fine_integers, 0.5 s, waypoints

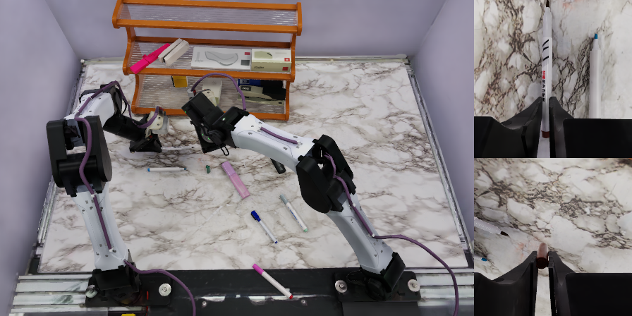R 394 114 61, 53 25 -81, 37 -93 -4, 13. L 396 260 42, 2 -74 -67, -100 0 -3, 9. Camera -159 46 962, 49 -1 -87, -2 -100 0
39368,11365,6082,-28035,-5216,-8926,1281,39573,25959,4199,17229,-17481,7925,950

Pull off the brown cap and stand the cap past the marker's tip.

39339,10610,4029,-28504,-5229,-8814,0,39166,26728,2143,17562,-17485,7419,0
